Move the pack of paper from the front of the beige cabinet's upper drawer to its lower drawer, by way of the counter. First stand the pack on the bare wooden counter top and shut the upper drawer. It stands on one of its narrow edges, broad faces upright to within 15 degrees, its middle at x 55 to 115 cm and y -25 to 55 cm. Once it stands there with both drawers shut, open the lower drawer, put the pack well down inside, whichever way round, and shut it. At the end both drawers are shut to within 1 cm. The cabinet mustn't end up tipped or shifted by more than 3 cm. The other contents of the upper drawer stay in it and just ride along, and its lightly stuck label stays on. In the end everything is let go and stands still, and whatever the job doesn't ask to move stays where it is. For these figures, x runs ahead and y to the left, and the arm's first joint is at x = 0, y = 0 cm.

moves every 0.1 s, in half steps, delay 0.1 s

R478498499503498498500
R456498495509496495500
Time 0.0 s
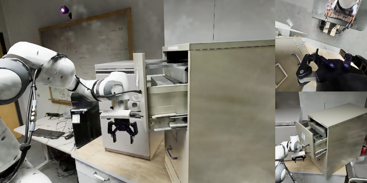C513 R478610439501599486405505530088e408512356

R429488497514494492500
R408476497521492488500
R402468499523492487500
R415434517521488484500
R430404535518484478500
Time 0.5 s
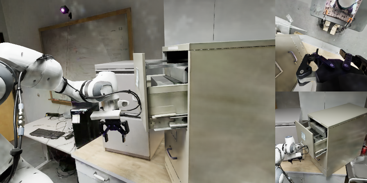C513 R467608440506600492403508524088e402513348

R451378556514480476500
R466366566508478474500
R483356567503478473500
R493352568498478473500
R500348560498478476500
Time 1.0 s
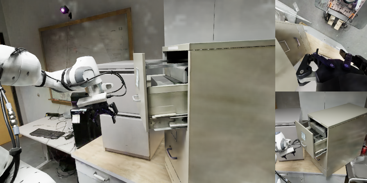C513 R458584452523597504403522510088e396515340

R506346554498478476500
R515342542497480479500
R520338530497480479500
R527336515496484481500
R531336501497484483500
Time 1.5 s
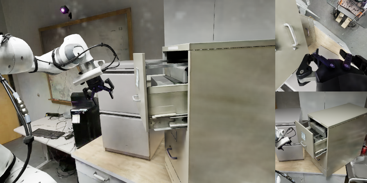C513 R459557460535593510407536499088e396515342

R536338486498488485500
R542340473499490487500
R549344460498492489500
R552346454499492491500
R553346451499494491500
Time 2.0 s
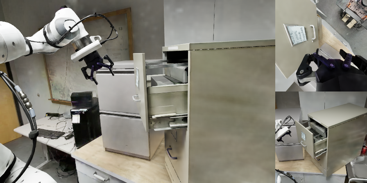C513 R463531456542590515410543495088e397514343

R553346451499494491500
R557348451499494491500
R563350452500494493500
R588370452500494496500
R609388453500494500500
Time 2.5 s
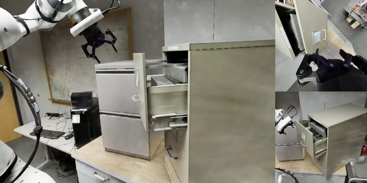C513 R471505446546587520412548492088e400513345

R620430463499496503500
R618464476498496508500
R606490488499496510500
R574498497499496510500
R565514497501496509500
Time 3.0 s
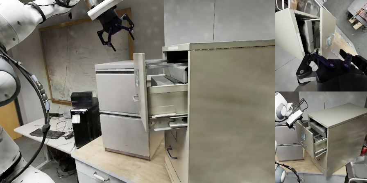C513 R492496439544587521412547492088e407512353

R562528495502496508500
R558530492502496508500
R545550495503496505500
R527568498
R504578500
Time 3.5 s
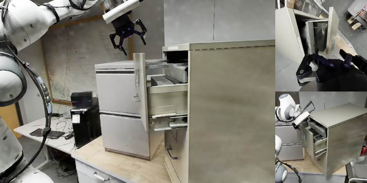C513 R502502438540589520410542491088e410512355

R488584495
R472560488
R462538485
R455516486
R456506491
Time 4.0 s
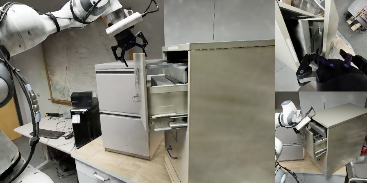C513 R501513438538590521409541489088e406512349

R461502492
R464502493
R444502491
R421502488
R393502483
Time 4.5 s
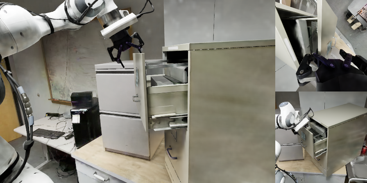C513 R497513438539589522410542490088e403513345

R369502481
R366502480
R356502479
R354502478
R366502480
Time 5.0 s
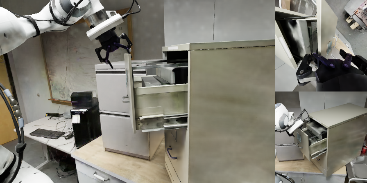C513 R484513436540589522410543491088e398515340

R369502481
R374502482
R386502482
R396502484
R441498490
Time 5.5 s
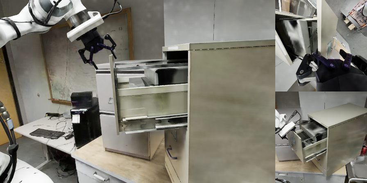C513 R469513434541589521411544490088e392517334

R483496494
R514458492503500505495
R532422488501500506495
R549386485500500507490
R564366486498500508493
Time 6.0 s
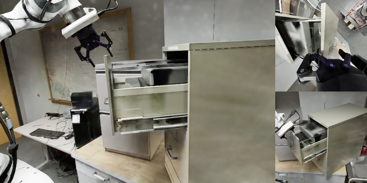C513 R467508432541588522411544491082e393517335

R582398499498500513491
R596434510496502516500
R604468516495504519500
R579482517495502515500
R573500515496502516500
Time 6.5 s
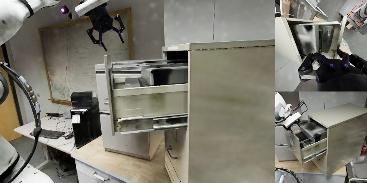C513 R482495430536591521408538493072e404513349

R570512510495502519500
R576522507497502523500
R562544504495502524500
R542564501495500524500
R521578500493500525500
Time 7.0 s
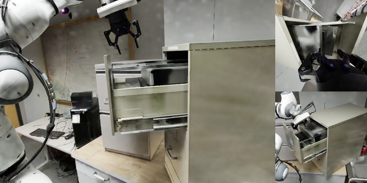C513 R495501432525595517404526495072e413512359

R505558497497498518500
R493560492496498516500
R488558491497498515500
R485558490499498514500
R487556489501498513500
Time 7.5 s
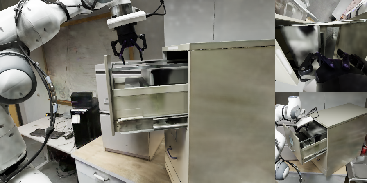C513 R496515433514598512401515495072e415512361

R490546490502498511500
R491530492504500507500
R492524493506500506500
R493520495505500504500
R495520496505500504500
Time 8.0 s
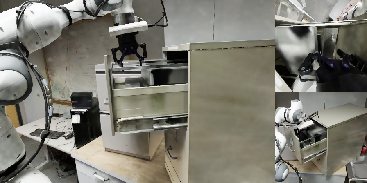C513 R495521432510599510401510494072e414512359

R496522498505500504500
R497522499506500506500
R496522498506500506500
R496516498505500504500
R496508498505500501500
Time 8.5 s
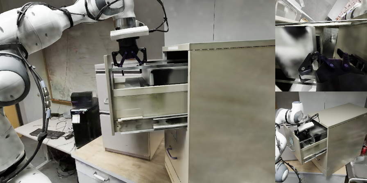C513 R495525432507599509400507494072e413512358

R497502499507500500500
R497500499507500500500
R497498499507500500500
R497500499505500501500
hold
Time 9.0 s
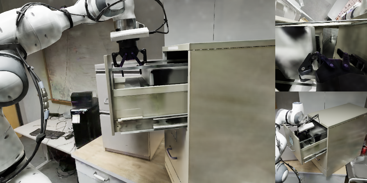C513 R495526432506599510400507494072e412512357

hold
hold
hold
hold
hold
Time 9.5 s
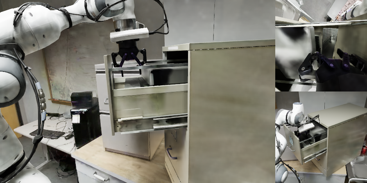C513 R494526431506599511400507494072e411512356

hold
R500516500506500499500
R498532497511498498500
R496544493513498499500
R493548488512498500500
R490542487507498500500
R491538492
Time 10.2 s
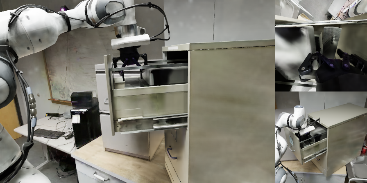C513 R495531432507598517400508495072e409512351

R489540497
R490546503
R491552521
R489556537496500505500
R488562548494500506500
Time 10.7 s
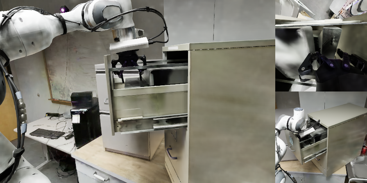C513 R494534433508597521401509494072e406513348

R492558555495502503500
R495544547
R500540537
R503532529
R503522521
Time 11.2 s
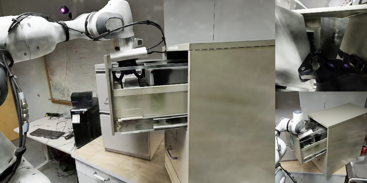C513 R492541438506598520400508494072e406512348

R503516517497502499460
R502514515497502499460
R501514513496502500460
R497514511496500500460
R500516512497500502460
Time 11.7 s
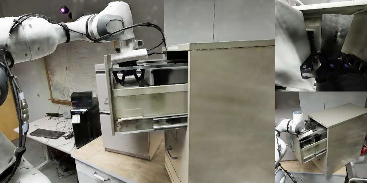C513 R493542439507598520401508494057e406512349

R500516512497500502460
R498496513495500503460
R498478513496500505460
R498450513495498507490
R496422514495496507490
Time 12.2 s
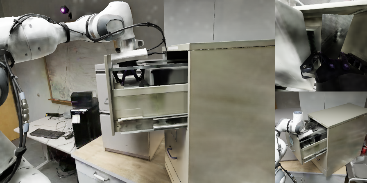C513 R493542439507598520400508494056e406512349

R495390515498494508490
R496358514500494504490
R498328513504494500490
R503350510506494494490
R503346510505494493490
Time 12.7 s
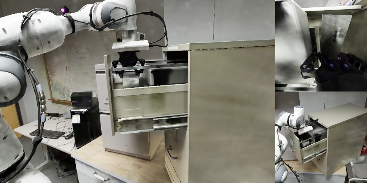C513 R492532440500599516400501493056e412512357

R498348508506494487490
R493338508506494483490
R492348507507494480490
R490362506508494477490
R495396503505496481490
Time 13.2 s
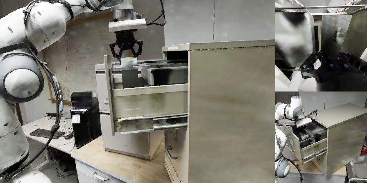C513 R490512441504598518401506491055e418512365

R498424501504496484490
R502442496502498487490
R504452495503498489490
R503452494503498489490
R502452492503500489490
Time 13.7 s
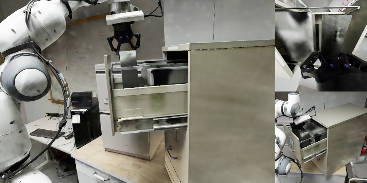C513 R490508442506598518401508489055e421513369

R501452490503500489490
R502454492505500488490
R500458493506500490490
R500466496507500492490
R498478497504500495490
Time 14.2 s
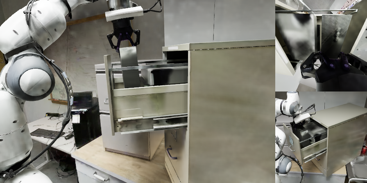C513 R490504441509598518401511489055e422513371

R500490500
hold
R504504502
R504506502
R503504501
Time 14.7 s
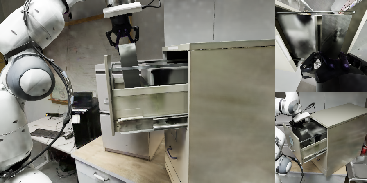C513 R490502441511597520401513489055e422513371

hold
hold
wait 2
R492482498502500492490
R486468496504500486490
R474440494506500474490
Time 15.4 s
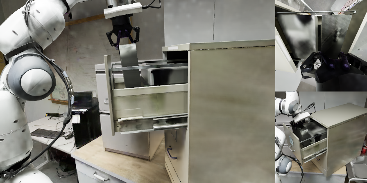C513 R490502441511598519402514489055e421513371

R461418497507500464490
R445398497508500454490
R435386498510500448490
R423382498510502446490
R416380498510502446490
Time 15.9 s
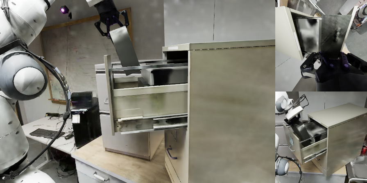C513 R483486438534592521408537488055e415512366

R401390497510502448490
R392400497510502453490
R395424503508502461490
R404446505505502469490
R411466505502504476490
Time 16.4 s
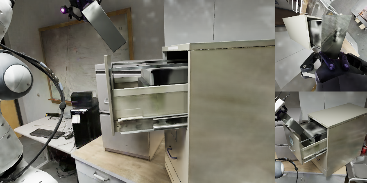C513 R463467435558578526422561490056e405512359

R441482506499504482490
R441494511499504487490
R437500515500504488490
R425504518500506488490
R437504518500504488490
